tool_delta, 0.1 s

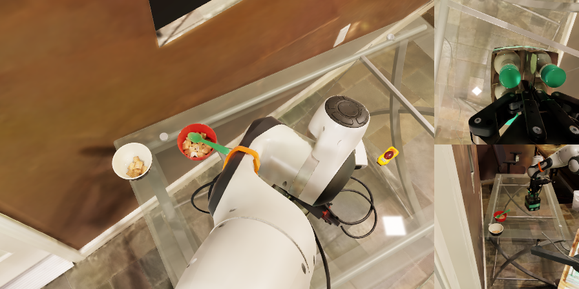R 200 791 288, 0 100 -1, -74 1 68, 3. Camera 958, 0 89 45, 100 1 0

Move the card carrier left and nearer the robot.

R543525497498499486497
